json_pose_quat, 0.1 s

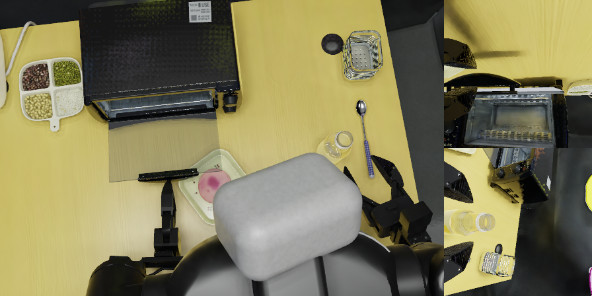R 215 -242 212, 88 23 -42, 26 -97 0, 59. L 229 182 57, 93 -9 -35, 35 -2 94, 27. Camera 82 71 1339, 18 -2 -98, -12 -99 0
{"right": {"position": [0.215, -0.242, 0.212], "rotation": [0.069, -0.836, -0.112, -0.533], "gripper": 0.059}, "left": {"position": [0.229, 0.182, 0.057], "rotation": [0.423, 0.605, 0.556, 0.383], "gripper": 0.027}}

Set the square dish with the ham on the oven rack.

{"right": {"position": [0.215, -0.242, 0.213], "gripper": 0.060}, "left": {"position": [0.222, 0.183, 0.063], "rotation": [0.413, 0.625, 0.552, 0.367], "gripper": 0.025}}
